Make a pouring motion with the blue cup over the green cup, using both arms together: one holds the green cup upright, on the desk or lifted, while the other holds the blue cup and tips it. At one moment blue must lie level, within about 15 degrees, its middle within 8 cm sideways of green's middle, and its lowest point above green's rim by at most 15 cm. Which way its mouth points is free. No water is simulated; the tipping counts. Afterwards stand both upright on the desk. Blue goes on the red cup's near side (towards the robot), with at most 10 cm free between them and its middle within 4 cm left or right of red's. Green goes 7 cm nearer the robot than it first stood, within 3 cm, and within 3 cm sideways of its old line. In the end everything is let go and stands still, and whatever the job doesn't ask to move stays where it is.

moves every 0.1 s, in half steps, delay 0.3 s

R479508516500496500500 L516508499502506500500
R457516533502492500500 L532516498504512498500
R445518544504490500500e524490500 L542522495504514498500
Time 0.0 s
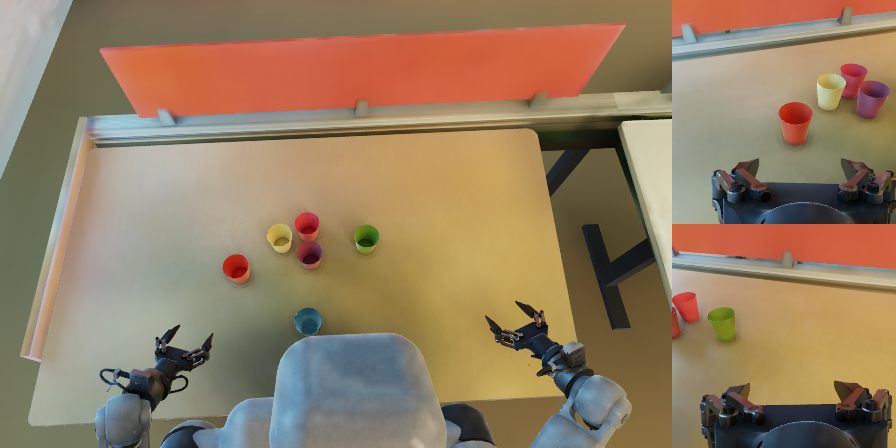C565 R602792331464556574590501543090e576775204 L413794318521559578597497476090e416750175

R445520544504490502500e534482495 L540524497504514498500e476478496
R439526536500486502500 L544524497504516496500e472480500
R443524540500488500500 L542526495504516498500
R445520544502488500500 L542526495504516498500
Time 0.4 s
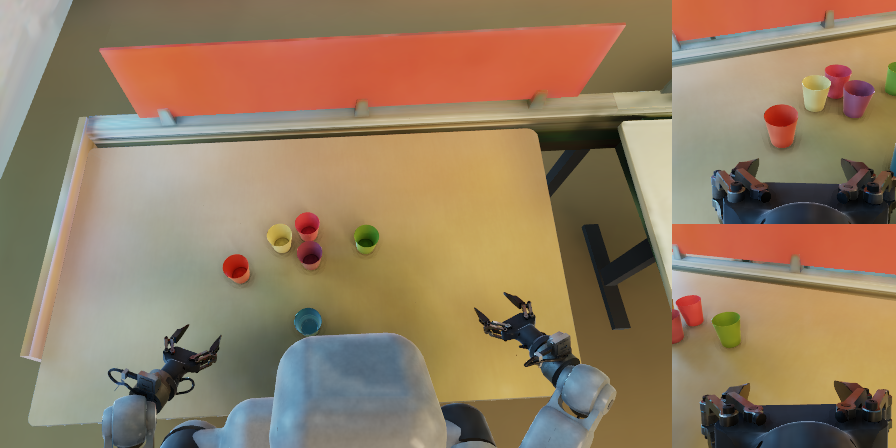C565 R594795338461555574588500547090e578775205 L419797318527556578595498468090e415748174

R443520544502488500500e524502524 L544524497504516496500
R445522544502490500500e524504526 L542524499506516496500
R443520542502488502500 L542524499506516498500
R445520544502488502500 L542524499504514498500
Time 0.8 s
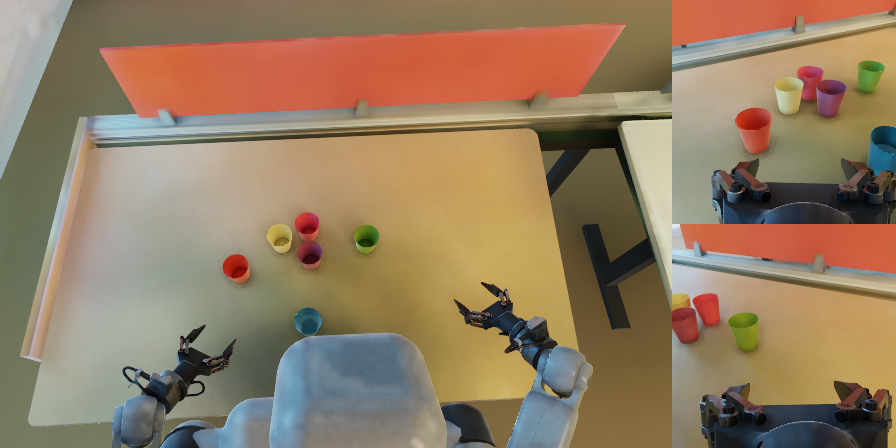C565 R583800346455554571584500554090e582776209 L428801318537553576591498458090e411746175

R446522546504490500500 L544522501504514496500
R444520546504490500500 L544522501504516496500
R443522544502490502500 L542524501504516496500
R445520544502488502500 L542522503504516496500
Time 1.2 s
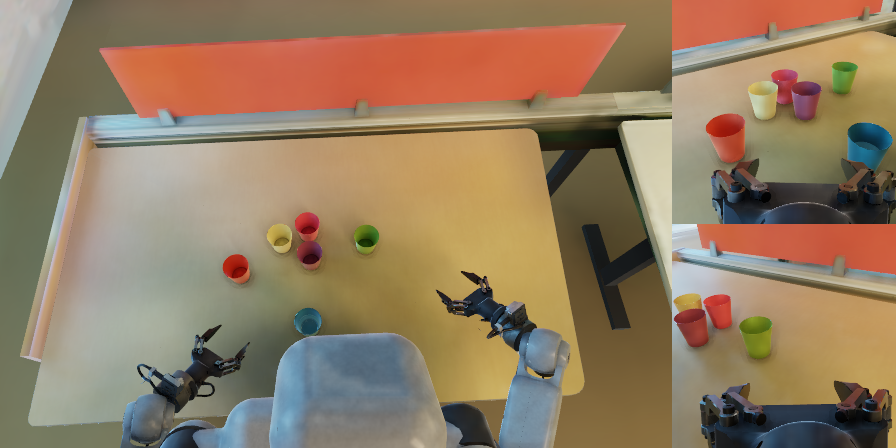C565 R572804354449553568580500560090e585777215 L436806318546549574586499448090e408748177

R447520544502488502500 L542524503504516496500
R446520546502490500500 L542522503506516496500
R446522546504490500500 L542524503504516496500
R445520544504490502500 L542524505504516496500
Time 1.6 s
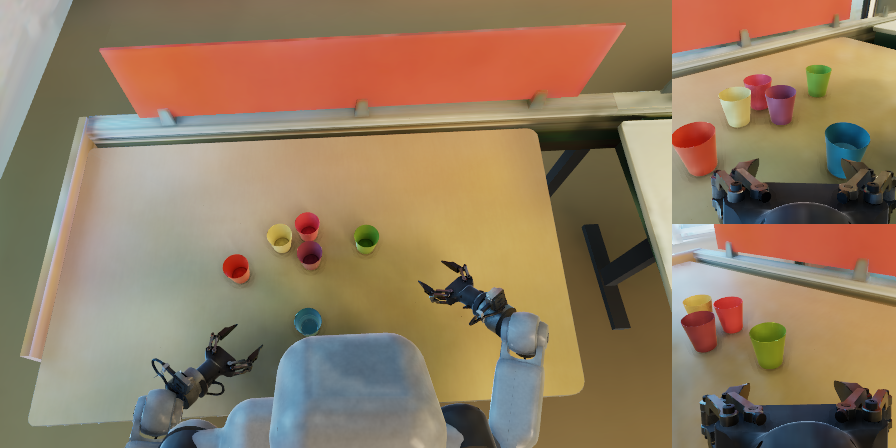C565 R561809363443551565575500566090e585781224 L445810318555545570579499439090e405751181

R447524544502490502500 L542522505504516496500
R445522544502490502500 L542524505504514496500
R445522544502490502500 L542522507504514496500
R466512528502494500500 L526514504502510498500
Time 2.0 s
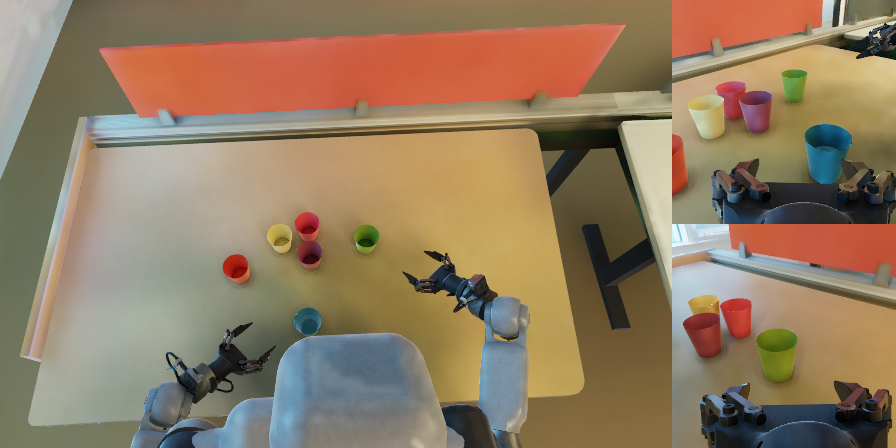C565 R551814371439550561571499571090e585784233 L454814319564541565572499430090e403756186

R470510526502494500500 L520512503502508498500
R468514528502494500500 L524514504502510498500
R466514528500494502500 L526514504502510498500
R479508516 L514508503502506500500
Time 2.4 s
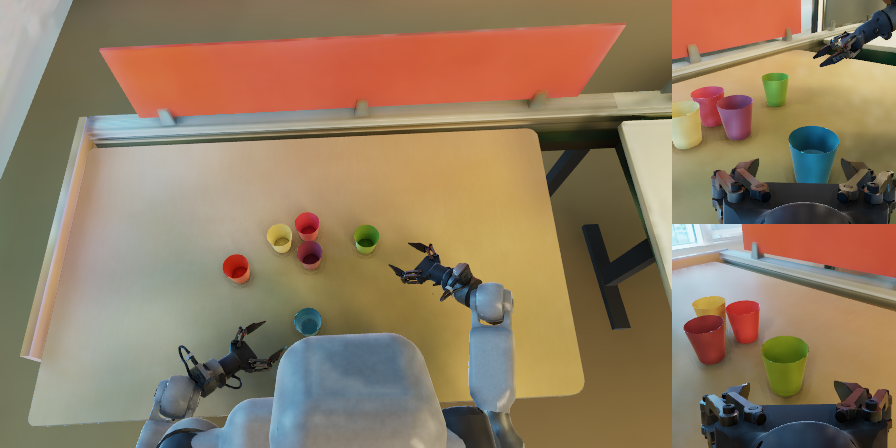C565 R542817378435548558566499575090e584785242 L460817321570538561566499425090e402760192

R483506513 L512508501
R481508513 L514506501500502500500
R481506515502498500500 L514506503
R485506513 L512506503502502498500
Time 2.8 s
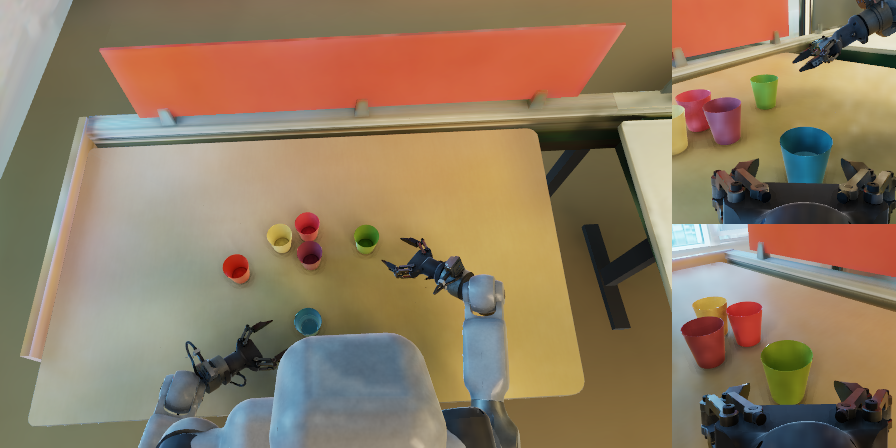C565 R537819382433548556564499577090e582786247 L464820321573536557562500421090e401763195

R489506509 L510506503
R487504507 L508506503
R489504507 L508502503
R489504509 L506502500
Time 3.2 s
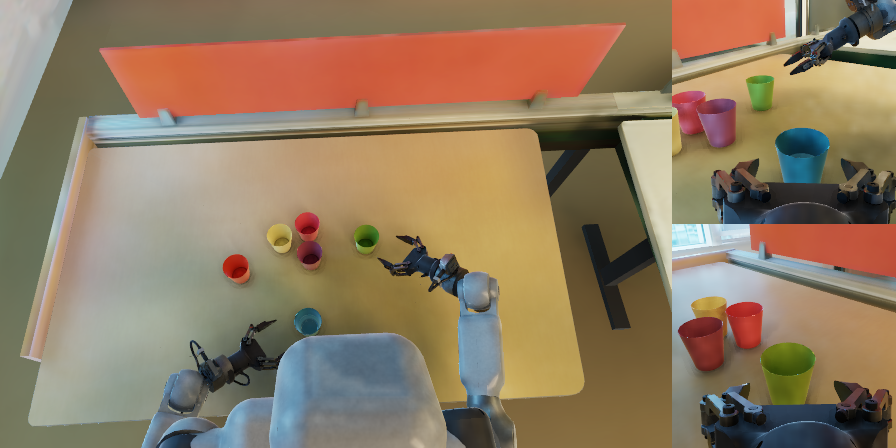C565 R534821384432548556563499577090e581787249 L467821322574535557561500421090e402764196

R489504509 L506504500
R492502505 L506504502
R496502502 L504502502
hold
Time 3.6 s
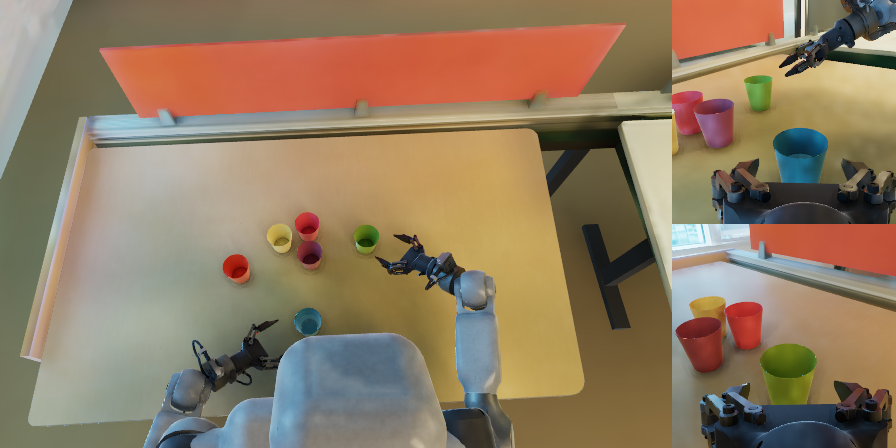C565 R533822386432548556563499577090e580787250 L468821322574535557561500420090e402765196

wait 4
R483512513500498500500 L517512511500502500500
R466526526 L534526525
R458538531 L542536529
R458542531 L540542527
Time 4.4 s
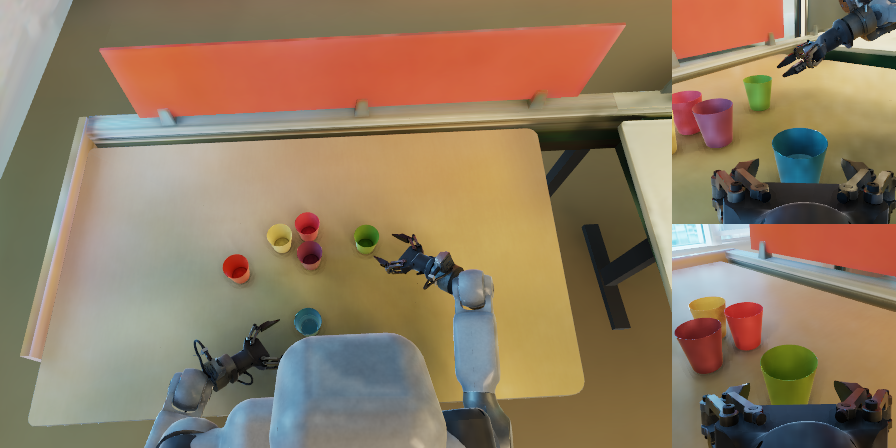C565 R531822386432548556563499577090e579788252 L469822322575535556560500420090e403766197

R460544529 L538544527
R460544529 L538542529
R468534524 L530532522
R475524518 L523524516
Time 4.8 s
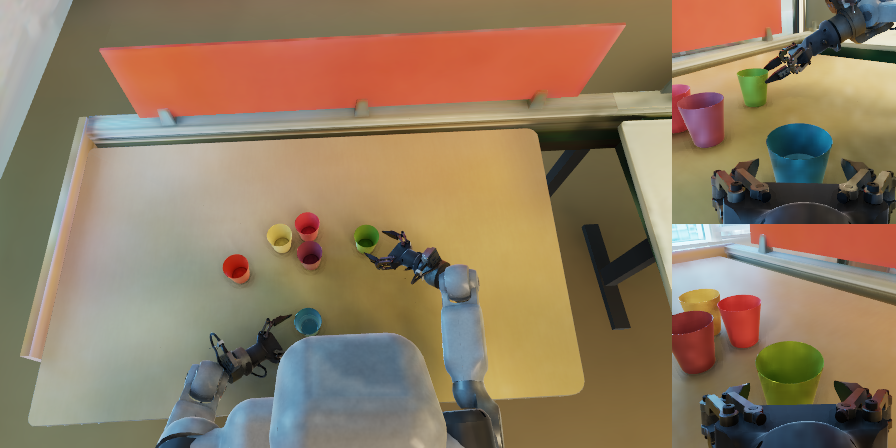C565 R524830392432548556563498578090e575789258 L477830328575535556560500420090e407773203

R483514513 L515516511
R485510509 L513510509
R492506505500498500460 L506504504500502500460
R498502502500498500460 L502502502500502500460
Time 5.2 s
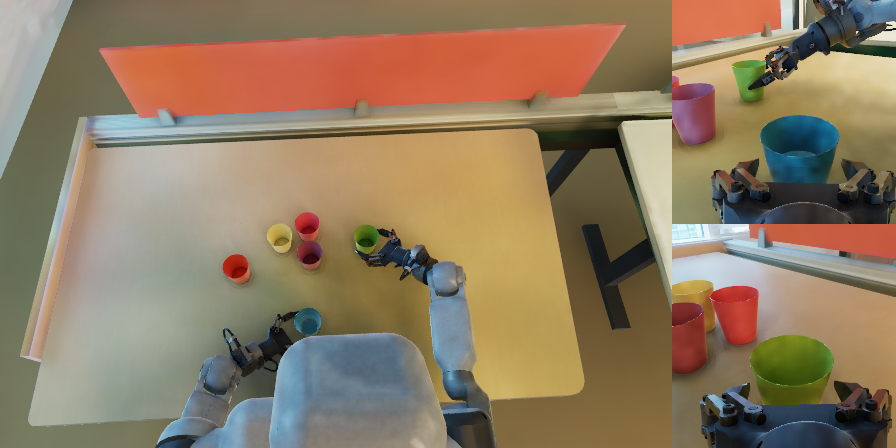C565 R518837397432548556563499578090e571789263 L482836332575535556560500420090e411778208

R500500500498500500460 L500500500500500500460
R502500498498500500460 L500500498500500500460
R500500498500500500460 L500500498500500500460
R500500498500500500460 L500500498500500500460
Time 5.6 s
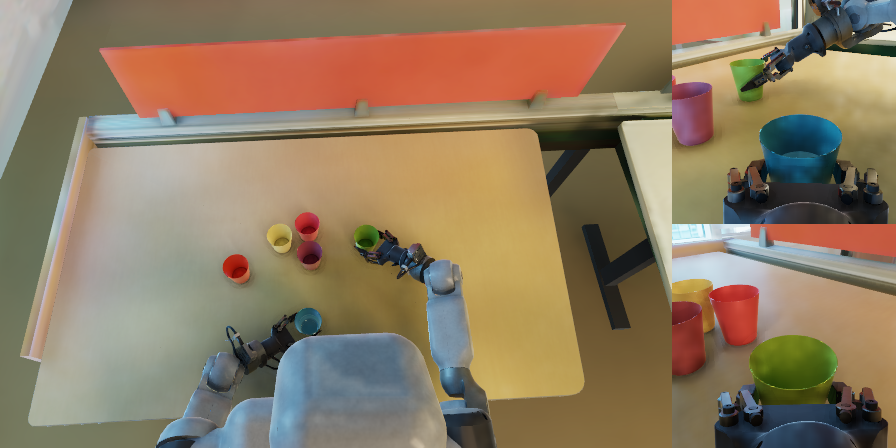C565 R517838398432548555562499578068e570789264 L484837333575535556559500420067e412779210

R502490498 L500484500
R502480500 L500468500
R502470502 L498446502
R502464502 L498436504
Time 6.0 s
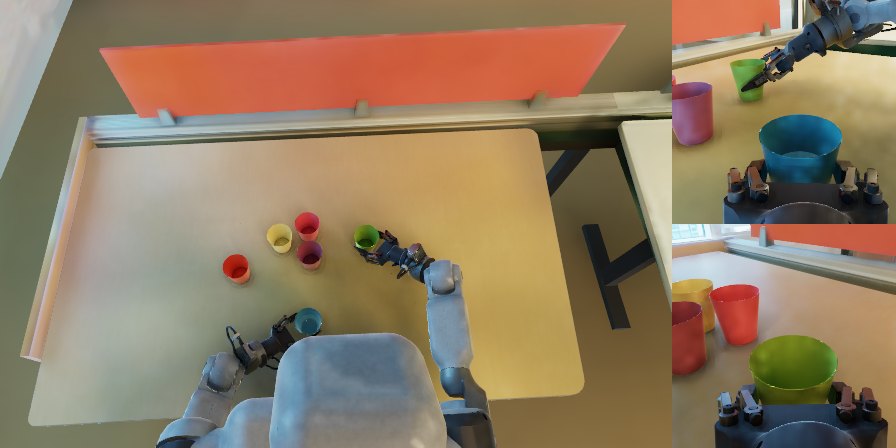C565 R517837397432548555562499578068e570789264 L484836333575536555560500420067e412778209

R502474502 L500456504
R502488500 L500480504
L500496500
hold
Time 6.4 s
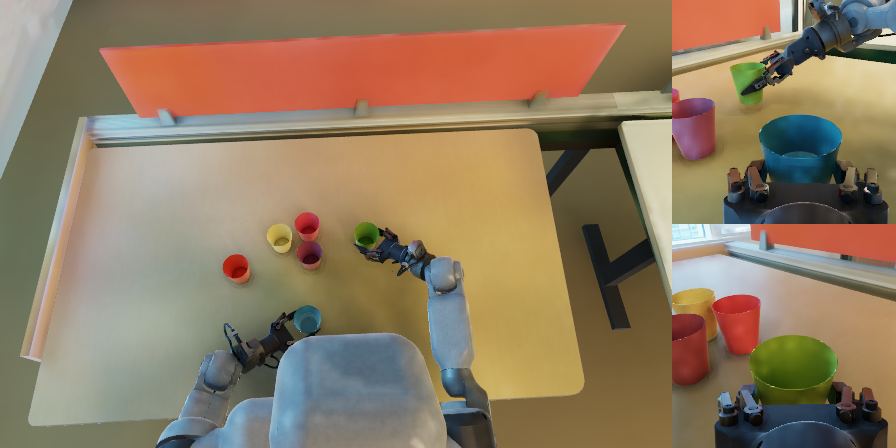C565 R517832398432548555562499578068e571789264 L484828333575536556560500420067e411777208

L498496502
L498496502
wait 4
R501500488 L509478513500498500490
R502502478 L518458525500496500490
R502504472 L531448542502494498490
R502502472 L539456549502494498490
R504500474 L540462553502494500490
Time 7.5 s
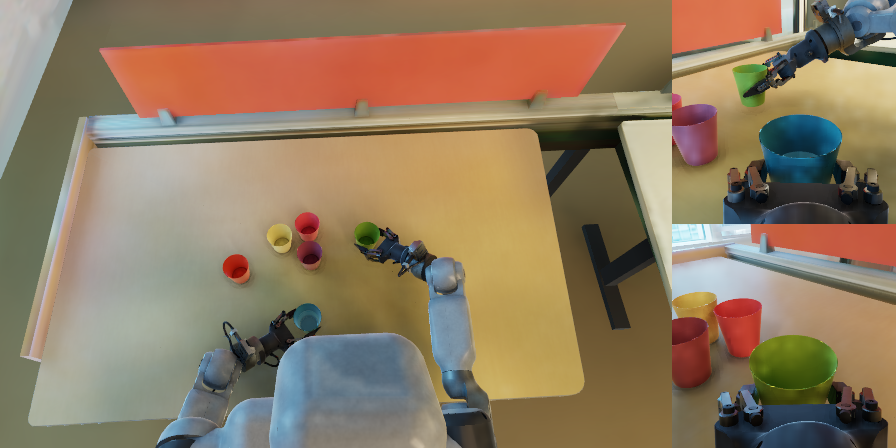C565 R517831396432548555562499578068e571789262 L484825334574536556560499420067e411777208

R504502476 L540466553502494500490
R502502478 L542468553502494498490
R501502480 L542472553500494500490
R501500484 L542476555500494500490
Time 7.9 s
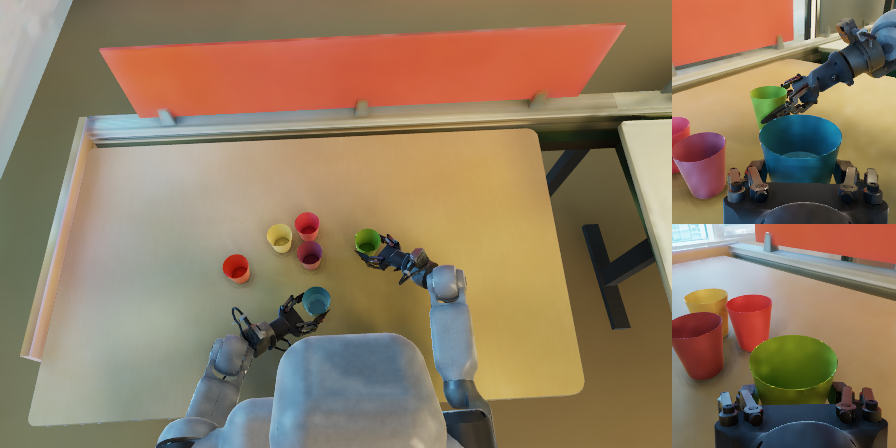C565 R517831391432548555562499578068e572790257 L491817344572536560564500423067e416782214

R501500486 L544476555502494498490e516518557
R501500488 L542480555502496500490e510516559
R503502488e513496487 L542482553502496502490
R503502490e513496487 L544482557509500509490
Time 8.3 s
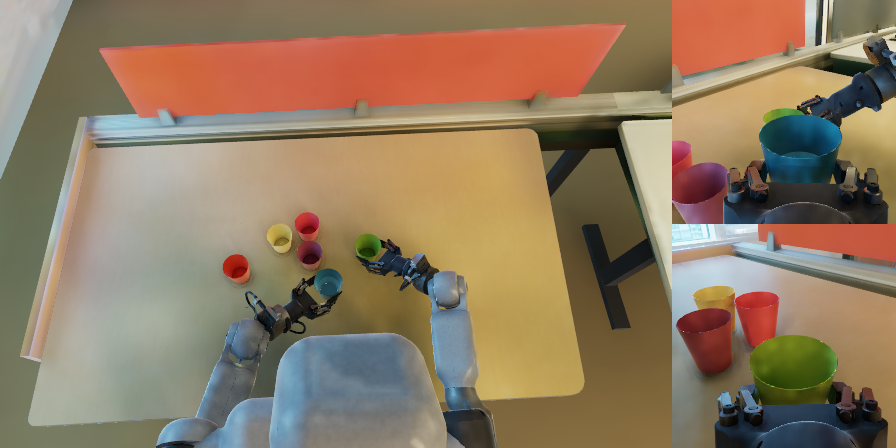C565 R518832387431548555562499578068e572790253 L499811355569536563568499427067e423787224

R501504488 L546484556515506515490e494506576
R497502490 L542484557520510522490e478500587
R499500492 L542488553524514526490
R498500494 L540490551526516526490
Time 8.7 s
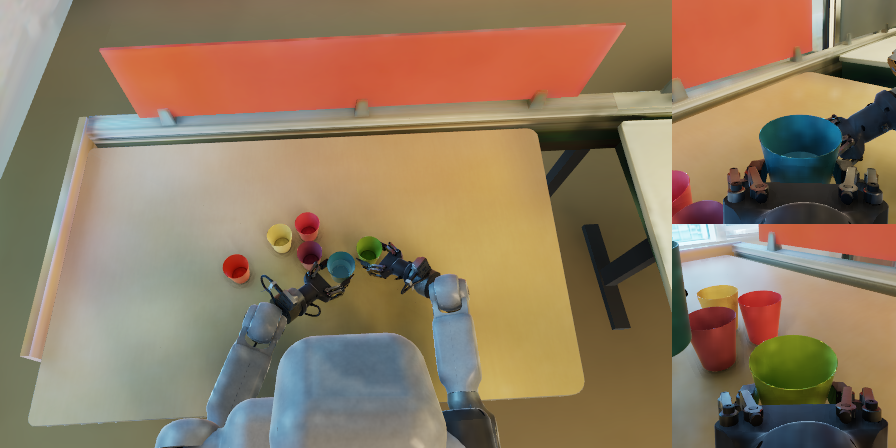C565 R518832385432548555562499578068e574789251 L507807366566535566569506428067e425790236

R500500494 L537492547526516526490
L520498528515508515490
R502500498 L519500519515508515490
R500500498 L520500526522512522490e474484552
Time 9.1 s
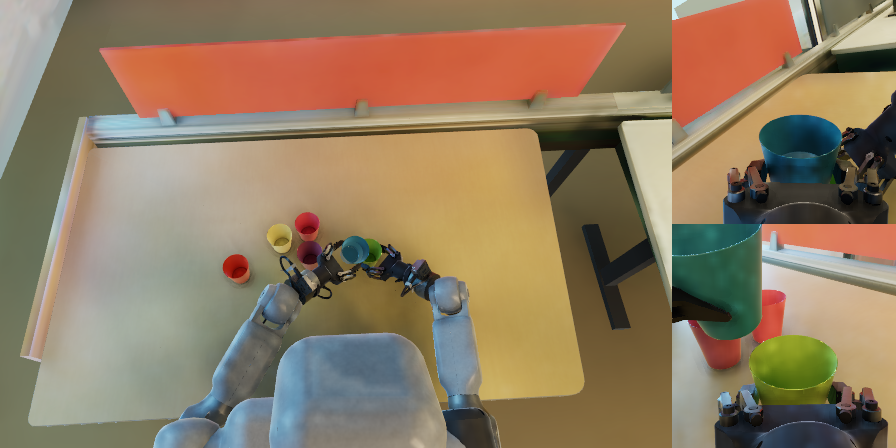C565 R518832383431548555562499578068e574789249 L515804377566536566558530425067e422789252

L515496519515510515490e473484544
R502502498 L509502515515510517490
R502500498 L515502515522512524490
R500500496 L515500517526514526490
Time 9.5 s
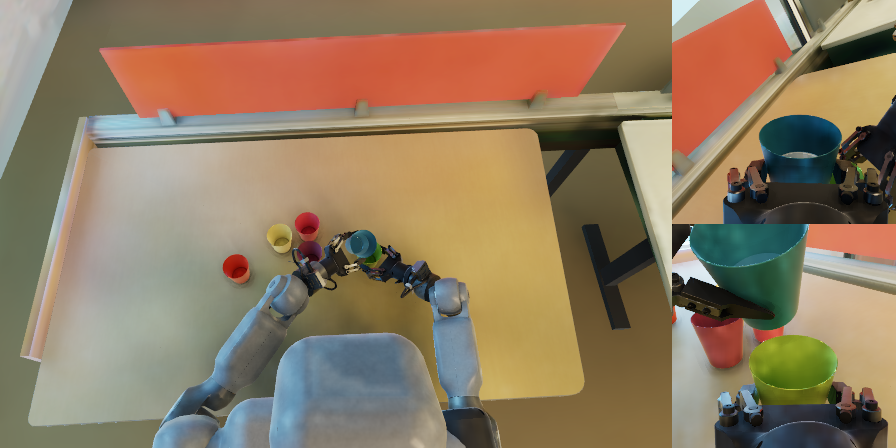C565 R518832383431548555562499578068e574789249 L519803382567535566549546426067e420787261

L513498515526514526490
L505500508515508515490
R502500500 L508500507517508515490
R502500498 L507502509524512522490
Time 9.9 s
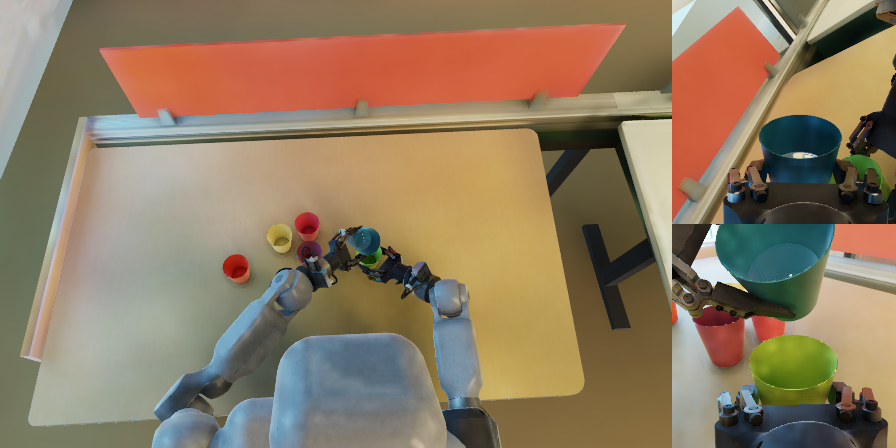C565 R518832382431548555562499578068e574789248 L521803385567536565533564431067e416784268

L507500509526516526490
R500500498 L505500508526514526490
R500498498 L505500508526514526490
R500498496 L508502505526514526490
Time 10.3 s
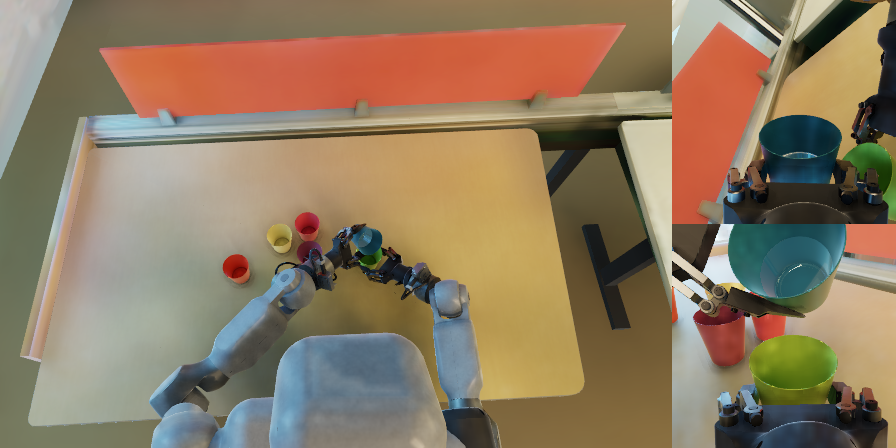C565 R518832381432548555562499578068e574789247 L522803387567536565518577439067e413782272

R500500496 L504500506526514526490
R500500496 L506500504526516526490
Re510496497 L504500504532518532490
Re510496499 L502500502535518537490
